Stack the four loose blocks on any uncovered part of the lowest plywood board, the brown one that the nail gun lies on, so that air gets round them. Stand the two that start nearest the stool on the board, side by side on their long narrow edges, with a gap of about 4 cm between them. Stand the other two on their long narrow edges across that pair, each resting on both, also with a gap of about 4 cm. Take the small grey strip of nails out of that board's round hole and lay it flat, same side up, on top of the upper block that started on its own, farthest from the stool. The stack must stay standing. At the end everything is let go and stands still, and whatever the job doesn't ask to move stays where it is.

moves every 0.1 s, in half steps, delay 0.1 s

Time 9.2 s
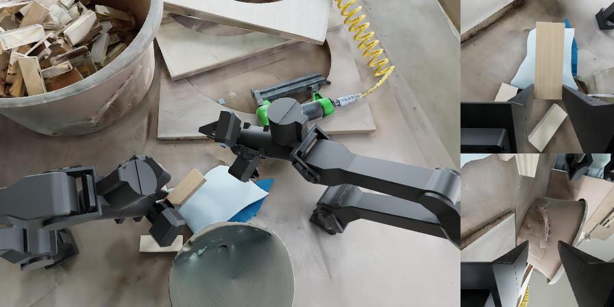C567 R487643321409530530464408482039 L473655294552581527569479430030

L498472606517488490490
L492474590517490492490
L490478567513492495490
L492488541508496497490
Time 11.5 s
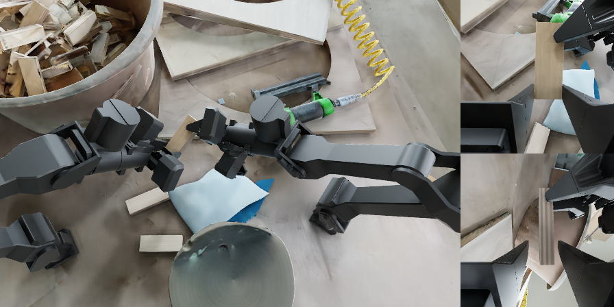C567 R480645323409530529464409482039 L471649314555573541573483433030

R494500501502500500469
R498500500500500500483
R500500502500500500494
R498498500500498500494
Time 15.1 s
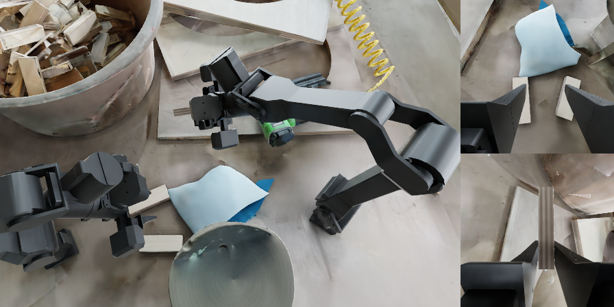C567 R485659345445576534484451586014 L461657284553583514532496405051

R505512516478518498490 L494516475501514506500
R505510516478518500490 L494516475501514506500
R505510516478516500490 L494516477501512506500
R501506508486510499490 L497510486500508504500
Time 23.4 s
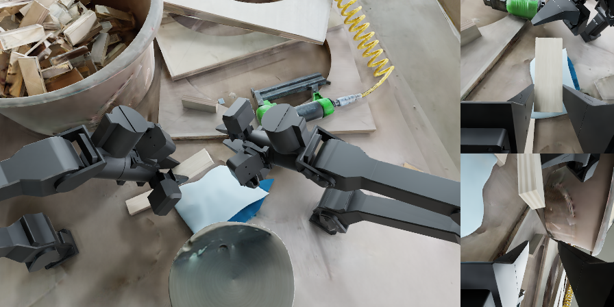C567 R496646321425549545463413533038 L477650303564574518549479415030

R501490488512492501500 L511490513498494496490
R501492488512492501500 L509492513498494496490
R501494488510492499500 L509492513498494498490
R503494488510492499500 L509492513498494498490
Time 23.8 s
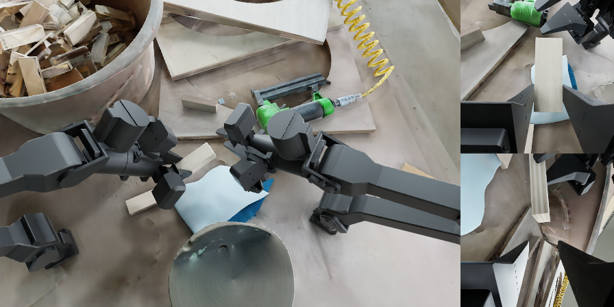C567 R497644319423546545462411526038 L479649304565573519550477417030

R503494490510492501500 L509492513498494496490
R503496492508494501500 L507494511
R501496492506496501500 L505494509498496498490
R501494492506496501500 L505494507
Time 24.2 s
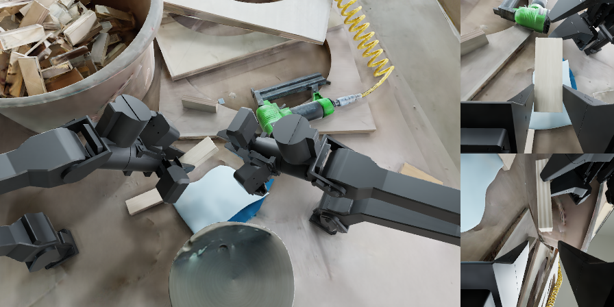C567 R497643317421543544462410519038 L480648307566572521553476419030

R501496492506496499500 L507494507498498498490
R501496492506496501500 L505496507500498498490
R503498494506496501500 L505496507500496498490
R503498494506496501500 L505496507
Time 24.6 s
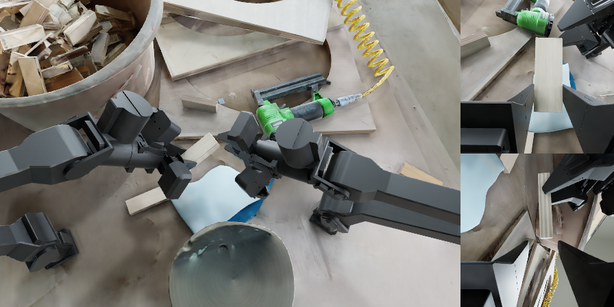C567 R497642315420541544462409514038 L481647308566572522554474420030

R501496494506496499500 L505494507498498498490
R501498494506496499500 L503494506498496496490
R501496494506494501500 L503496506
R503496494506494501500 L506496505
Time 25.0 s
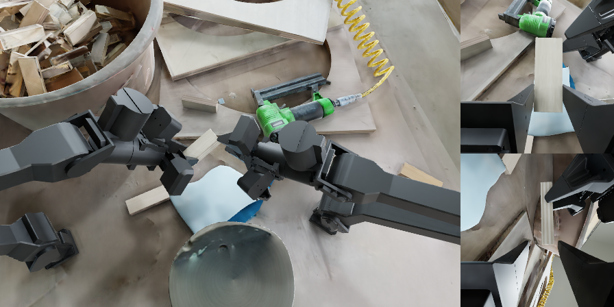C567 R498642314418538543461408509038 L482646310567571523556473422030

R501496492506496501500 L505496507498498498490
R501498492506496501500 L505496507498496498490
R501500494 L506496505
R500498498
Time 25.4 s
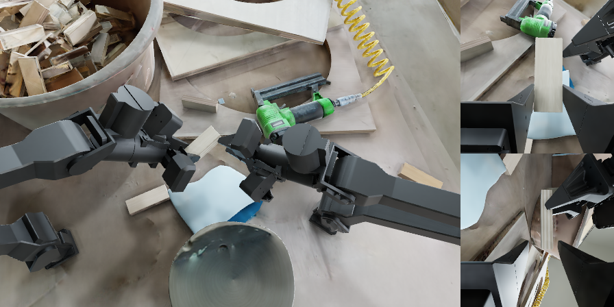C567 R498641313417536542462408504038 L483645311567570524557471423030

hold
hold
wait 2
R491500505
R485502511
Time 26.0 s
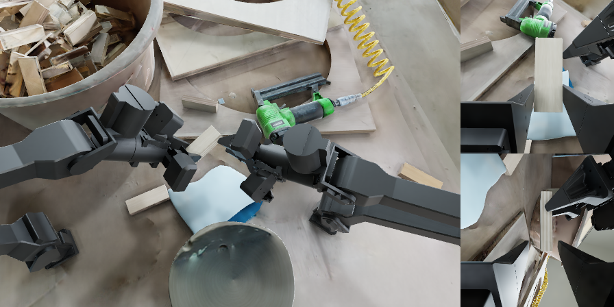C567 R498641313417536542462408504038 L483645311567570524557471423030

R481500512498502500500
R481500512
R479504510
R479508510
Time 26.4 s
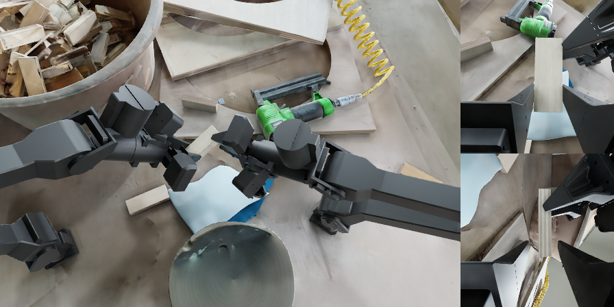C567 R494642316417537542461408505038 L483645311567570524557471423030

R481506510
R481506508
R489506505500500498469
R496504502500500498469
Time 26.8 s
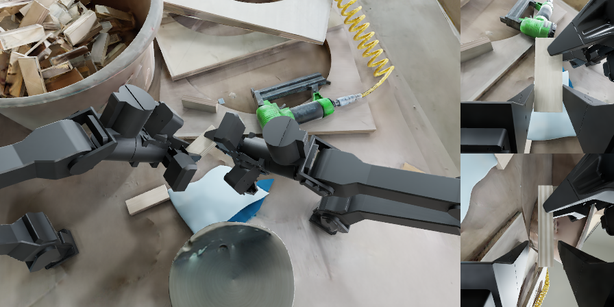C567 R490643317417537542461408505024 L483645311567570524557471423030

R498500500500500500483
R498500500500500500494
R500500500500500500494
R500500500500498500494
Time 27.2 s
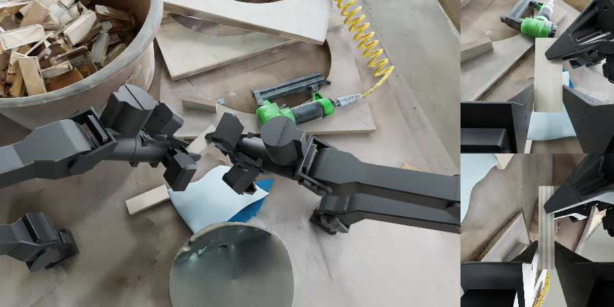C567 R490643317418538542461408505014 L483645311567570524557471423030

L500500498500500500524
L500498500500500500524
L490494497500500500515
L484482495
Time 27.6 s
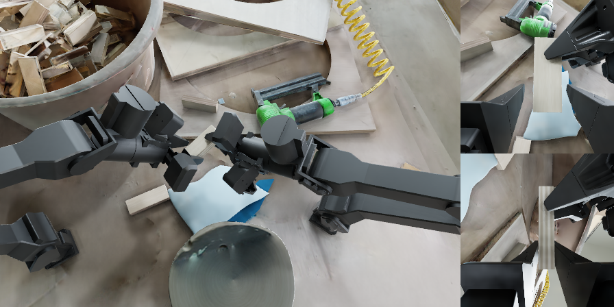C567 R490643317417538542461408505014 L483645311567570524557471423053

R499506506492506499490 L480478494
R499510512482514498490 L480478494
R497512514476516500490 L479482492
R497514514476516500490 L479484492500502502500
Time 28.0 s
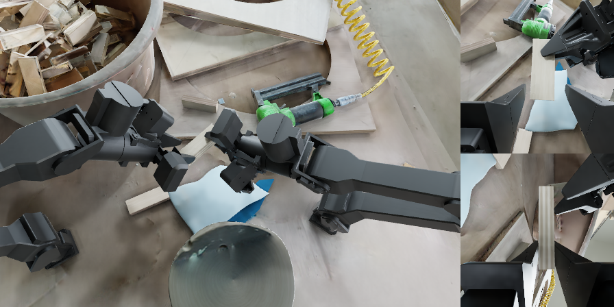C567 R490644319420541544461409514014 L479641310567570524557471423052

R497514516478516498490 L477492490502502504500
R497514514476516498490 L475500486501504506500
R497514516476516500490 L475510488501504506500
R497514516476516500490 L477514488501504506500
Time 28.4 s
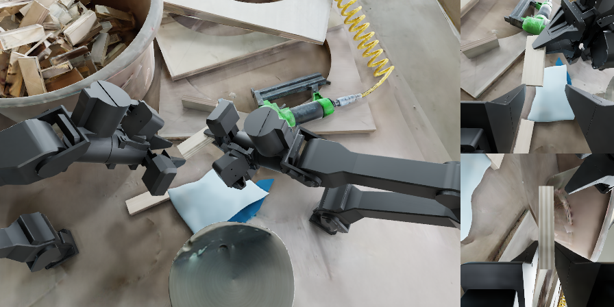C567 R489647321426549545462413533014 L474640308566572523557473422052

R497514516478516498490 L479518488501504506500
R497514514478516498490 L481518488503504508500
R497514514478516498490 L481518488503504508500
R497514516476516498490 L481520488501504508500
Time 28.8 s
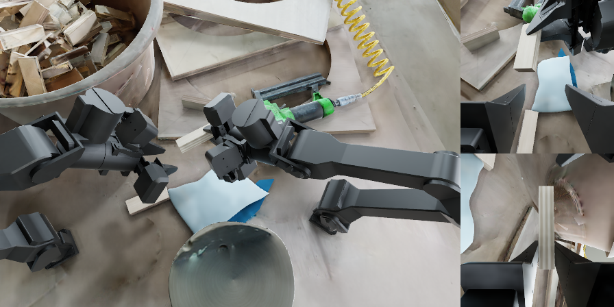C567 R488650325432558545467421552014 L470644305562575522555478420052

R497514514476516500490 L481520490501504508500
R497514514478516500490 L481518488501506508500
R497514514478516498490 L481518488503506506500
R497514514476516498490 L481520488503504506500
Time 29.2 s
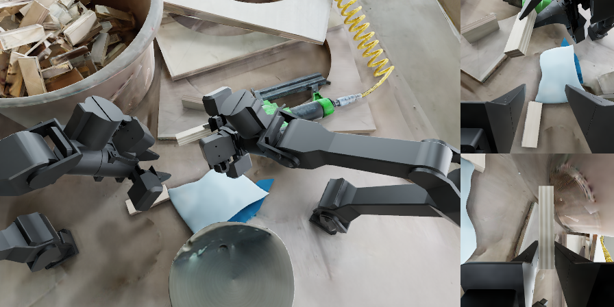C567 R488652327437565543472429565014 L467647303559578521553481418052

R497514514476516500490 L481522490503504508500
R497514514478516500490 L481518490503504508500
R495514514478516498490 L481520488501504508500
R497514514476516498490 L481518488501504508500
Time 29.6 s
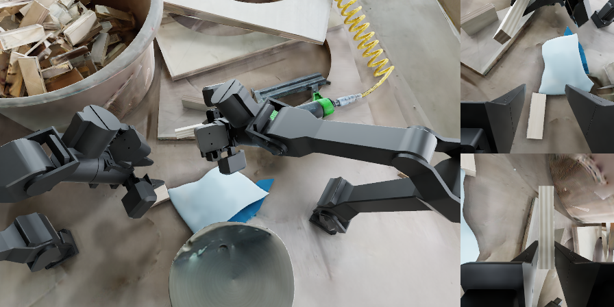C567 R487655330443572540480441578014 L463651301556580521552486416052

R497514514476516498490 L481518490501504506500
R497514514476516500490 L481520490503504508500
R497512514478516500490 L481520488503504508500
R497514514478516500490 L479520488501504508500
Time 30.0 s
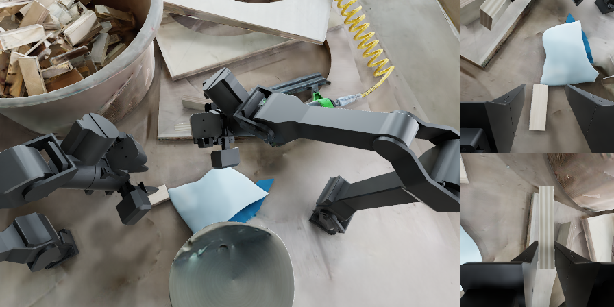C567 R487658333449579533491456590014 L459655298551583520550490414052

R497514514478516498490 L479520490501504508500
R497514512478516498490 L483518490501506506500
R499506508486510499490 L489510493
R499508506486508499490 L489510493502502504500
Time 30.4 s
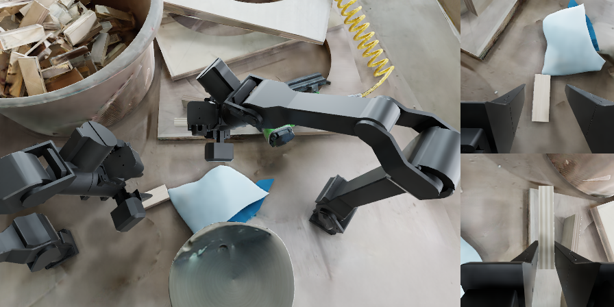C567 R486660335453583528499468595014 L456658296549585519547492412052

R497508508484510501490 L489512493501502506500
R497510510486510501490 L487514493501502506500
R497508510486510499490 L488510495
R497508508488508499490 L488510495502502504500
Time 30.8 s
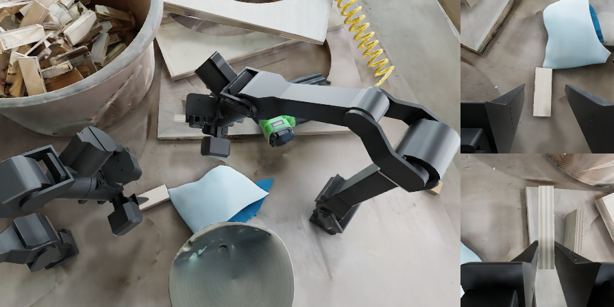C567 R486662337454586523506477597014 L454661295546587519546495411052

R499508506488508499490 L490510495502504504500
R498508504488508499490 L490510495
R497506506490508499490 L492508495502502502500
R499504506492506499490 L492508495
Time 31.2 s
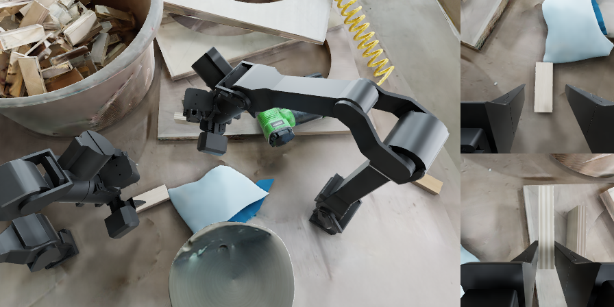C567 R485663338457588518511485598014 L452663293545587519544496410052

R499504506492506499490 L494506495502502504500
R500504504492506499490 L492506495
R500506504492504501490 L494506497
R500506504492504501490 L492506497500500502500
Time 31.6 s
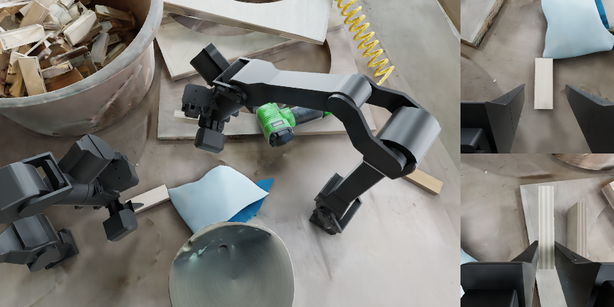C567 R485664339458589516515489598014 L450664293543588519543498410052

R500504504492506499490 L494506497
R498504504492506499490 L494506495500502502500
R500504504492506499490 L494506495502502504500
R500506504492504499490 L494506497
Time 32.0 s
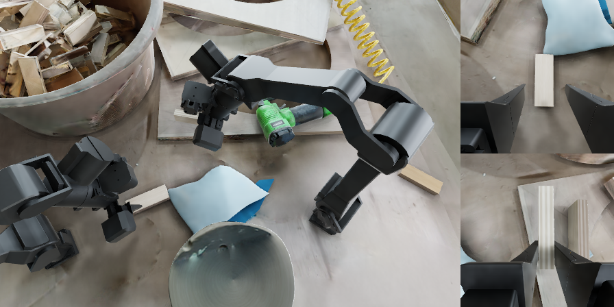C567 R485664340458590513518494598014 L449665292542589518543498410052

R500506504492504499490 L492508497
R500504504492506499490 L492508497500502502500
R500502504494504499490 L496504498
hold
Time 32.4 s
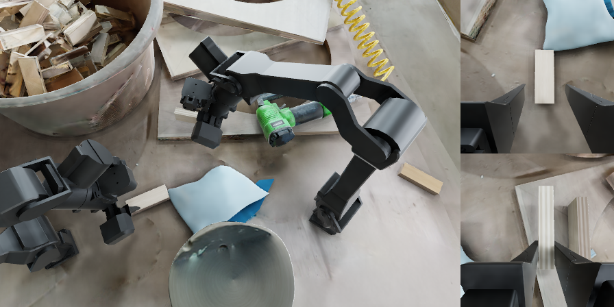C567 R485665341459591510522500597014 L448666291541589518541500409052

hold
hold
hold
R498510498 L498510498500498502500
R498518498500500502490 L498520498
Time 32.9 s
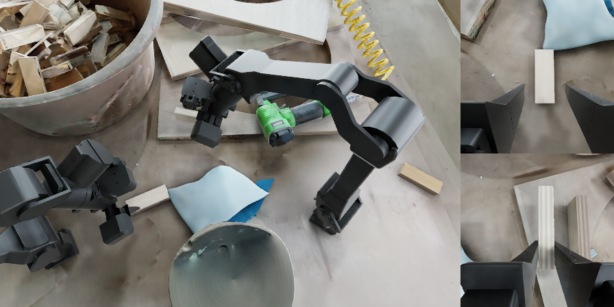C567 R485666341459591509522500597014 L448667291541590518541500409052

R498522496 L498524498
R498522498498500502490 L498522500
R500520500 L500524500502498500500
R500518498 L500524500
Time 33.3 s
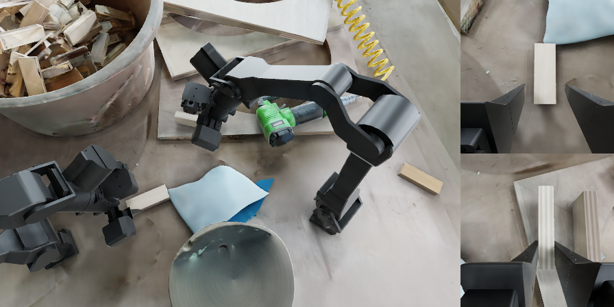C567 R484670340458590508522501598014 L448672291540590518542500409052

R500516500 L502522502
R500512500 L504522502
R502508500 L506522503
L504524500
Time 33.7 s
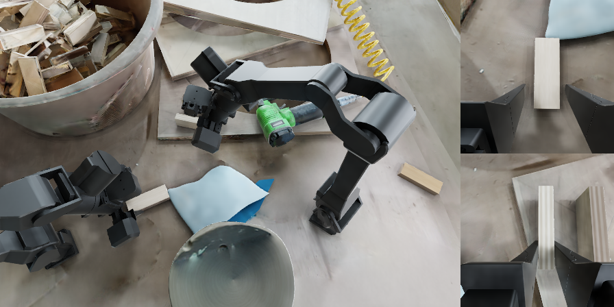C567 R484672340458590508522501598014 L448676291540590519543501410052

R500504500500500500526 L502514502500500500469
R500504500500500500526 L500506502500500500469
R500502500500500500522 L500500502500500500484
L500500500500500500492
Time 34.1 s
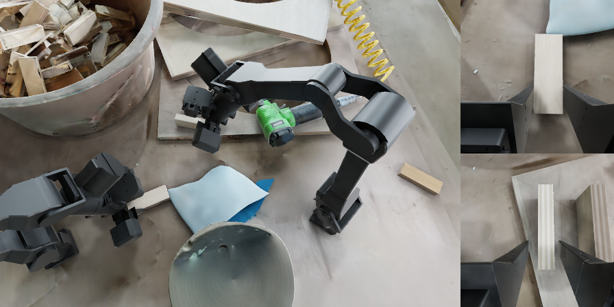C567 R484673340458590508522501598041 L448678291540590519543501410030

R506492499 L502500500500500500492
R512482497 L500500500500500500492
R514476497 L498488498
R513478495504498500500 L496476498
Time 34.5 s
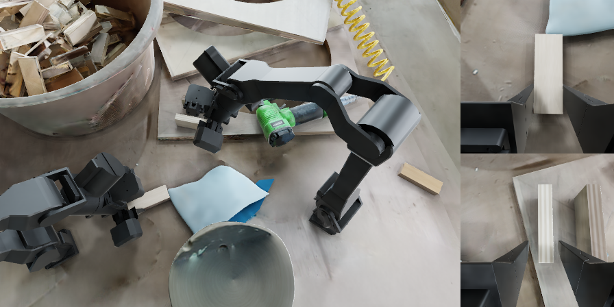C567 R486670340458590508522501597038 L448678291540590519543501410030

R507478491512494499500 L496472498
R503476488520490500500 L496472500
R499478486524488500500 L498472502
R497478486526486500500 L500470504500498498490
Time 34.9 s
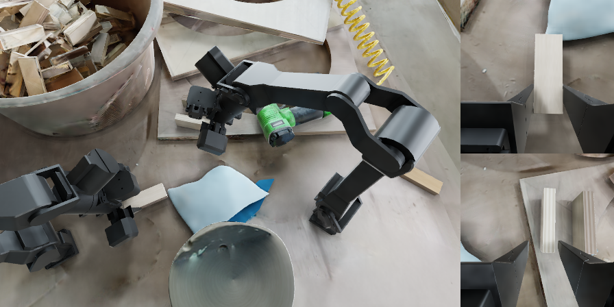C567 R487665338457589516516490598038 L447672291540590519543501410030

R495480486528486501500 L503472506502498496490
R495478486530484501500 L503474508502496496490
R495480486530484501500 L507474511503496494490
R495478486530484501500 L507474511503496494490
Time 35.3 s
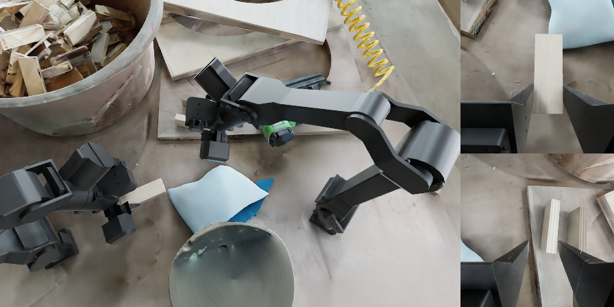C567 R486662335454585527507473596038 L448668292541589521544501410030

R495480486530486501500 L509476513503494494490
R494480483530484501500 L511476515503494494490
R494480483530484501500 L511476515503494492490
R493478485530484501500 L511476515505496492490
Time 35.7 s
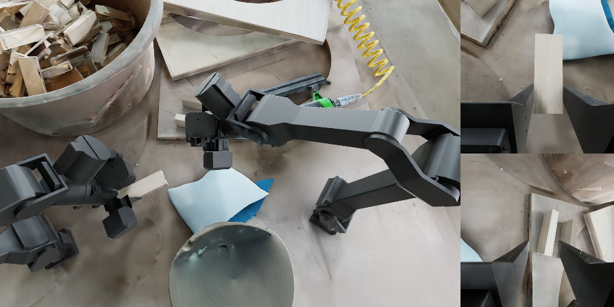C567 R484657331449577539495452588038 L450662295544586525548500412030

R495478486530486501500 L511478515505496494490
R495480484530484501500 L511478515503496494490
R494478483530484501500 L511478515503494492490
R494478483530484501500 L511478515503494492490
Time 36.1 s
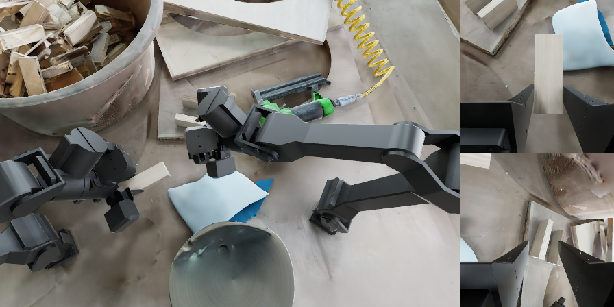C567 R483654328444569547487437576038 L452659298547584528550500414030

R494478483530484501500 L513476515503494492490
R495480484530484501500 L511478515503494494490
R495480486532486501500 L511478515503494494490
R494480483530486501500 L511478515503496494490
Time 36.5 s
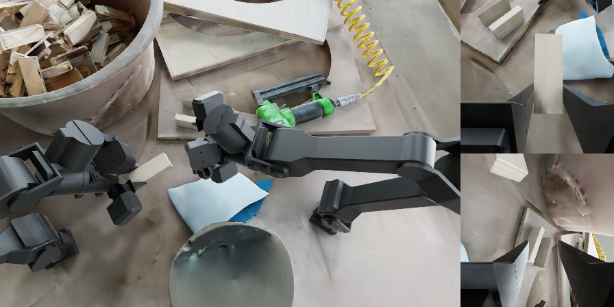C567 R482650325438558553479422559038 L454654301550581531554499416030

R494478483530484501500 L511476515505496492490
R494476483530484501500 L511478515505494494490
R495478484532484501500 L511478515503494494490
R494478483530484501500 L510478517503494494490
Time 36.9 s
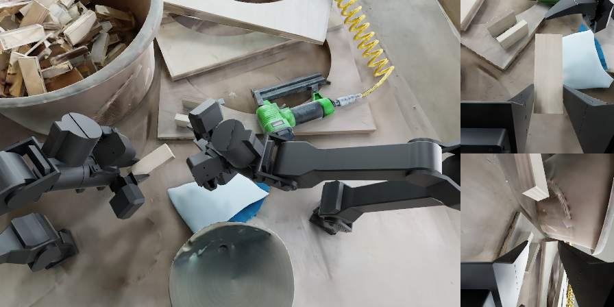C567 R481646322431545557474412539038 L456650304552578535556499417030

R495480484530486501500 L510478517503494492490
R494478483530486503500 L511476515503494492490
R495480484530484501500 L509476515503494494490
R494478483530484501500 L511478515505496494490
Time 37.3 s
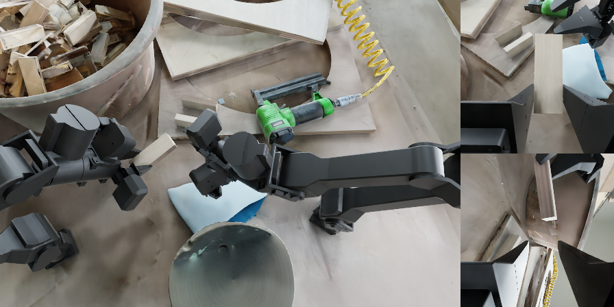C567 R479642318424533557472406517038 L458646307554575538560498420030

R494478483532484501500 L511478515505496492490
R494480481532484501500 L511476515503496492490
R495480484530486501500 L511478515503494494490
R494480481530484501500 L511478515503494494490
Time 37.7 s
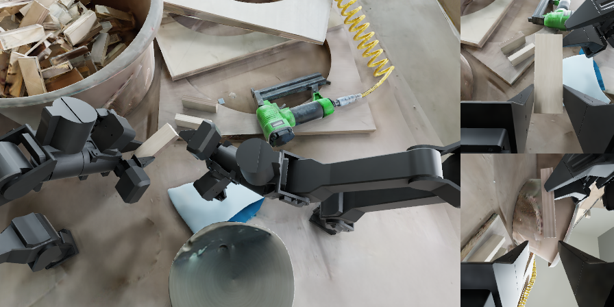C567 R478637315418520553472404492038 L460641310556572541562497421030

R497486490518492502500 L507486509
R498496496506498501500 L502496504
hold
hold
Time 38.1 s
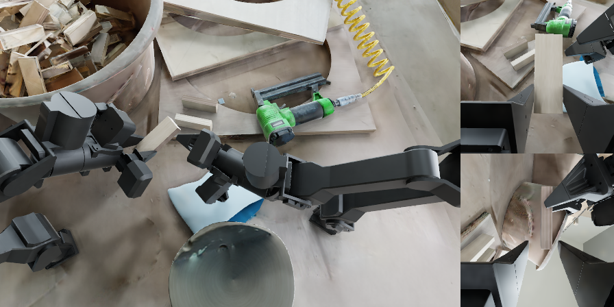C567 R477636313415514550473406481038 L461639312556570543564497423030

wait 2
R493496507
R487494513
R481494514
R481496514
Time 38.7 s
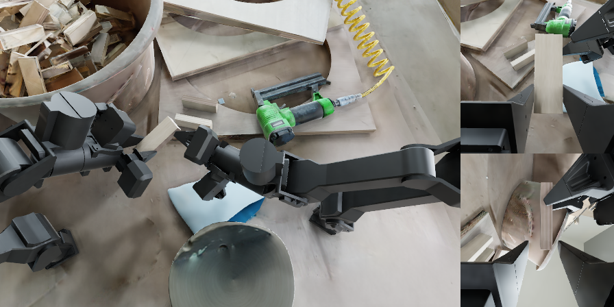C567 R475635315415515551473406481038 L461639312556570543563497423030

R481498514
R479500514
R477502512
R479502512
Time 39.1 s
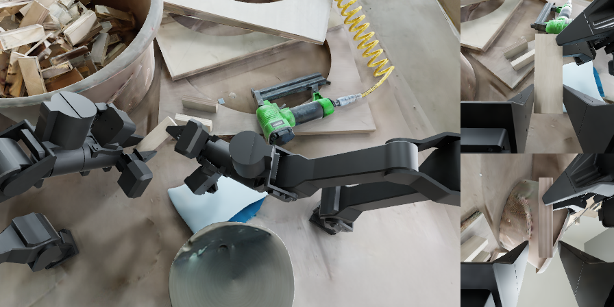C567 R471635318415515550473406482038 L461639312556570543563497423030

R487500507500498500469
R496500502500498500469
R498500500500500500483
R500500500500500500494
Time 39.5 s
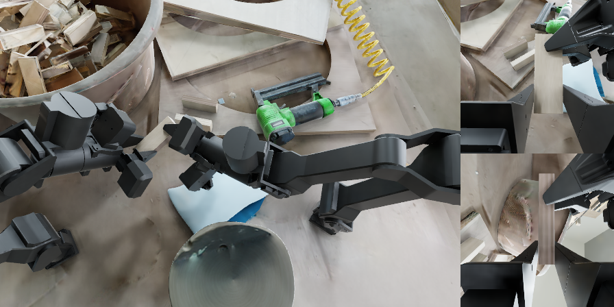C567 R470635319415515550473406482014 L461639312556570543563497423030

R500500500500500500494
R498500500500500500494
L502500500500500500524
L502498500500500500524
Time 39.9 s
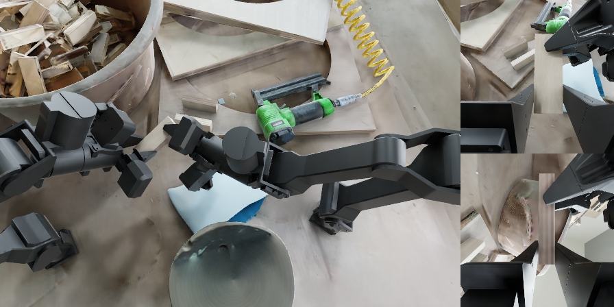C567 R469635319415515550473406482014 L461639311556570543563497423037

R502498500 L496494498500500500508
L492490495500500500489
R507506507488508503490 L491490493
R513512515473516506490 L491490493
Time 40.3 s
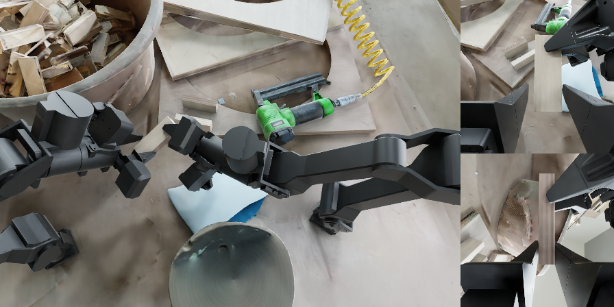C567 R469635319415515550473405482014 L460638311556570543564496423046

R516512520467520509490 L493488491
R516512522467520509490 L493488491
R516512520467520509490 L491490493
R516510520467520509490 L491490493
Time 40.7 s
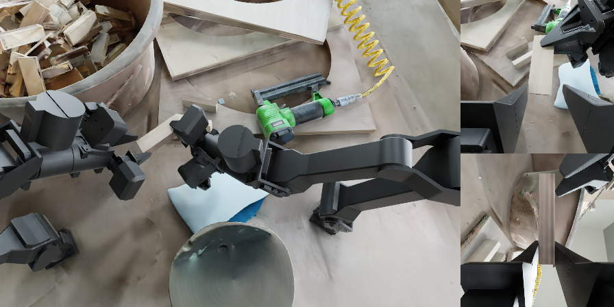C567 R473639323422524558477403510014 L458635309556570543564496423045

R516510518467518509490 L491490493502500498500
R516510520467518509490 L493488493502498496500
R516512520467520509490 L498494498505496490500
R516512518469520509490 L502500502509494485500
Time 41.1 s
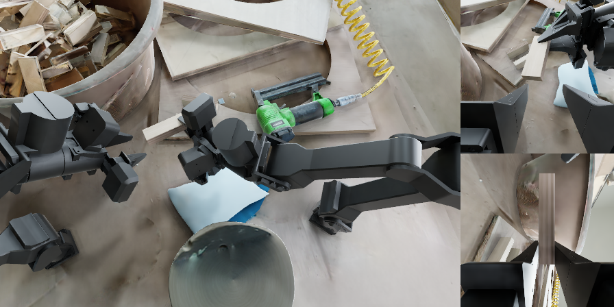C567 R476641326428533561484406531014 L457633308558568545564496423045

R516512520469520509490 L507504507510494483500
R514512517467520509490 L509506509510494483500
R514510517467520509490 L509506509509496485500
R516512518469518509490 L509508509507496487500
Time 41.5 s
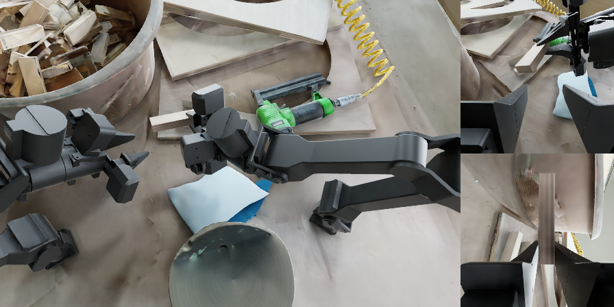C567 R479643330436543564496415553014 L458634310563558551566494426045

R509508511481510506490 L506506505505496492500
R509506509484510505490 L506504505505496492500
R509506511480512504490 L505504507505496492500
R511506513479512506490 L505506507505498492500
